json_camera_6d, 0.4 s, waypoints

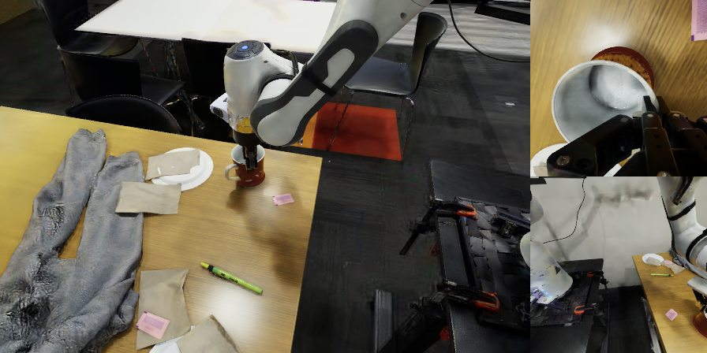R -40 -25 841, -1 60 80, 15 79 -60, 6. Camera 668, 1 -70 -72
{"arm": {"position": [-0.040, -0.025, 0.841], "rotation": [0.989, -0.114, 0.097, 0.150, 0.789, -0.595], "gripper": 0.006}}

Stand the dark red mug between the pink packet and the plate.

{"arm": {"position": [-0.046, -0.024, 0.846], "rotation": [0.990, -0.100, 0.104, 0.142, 0.800, -0.583], "gripper": 0.000}}
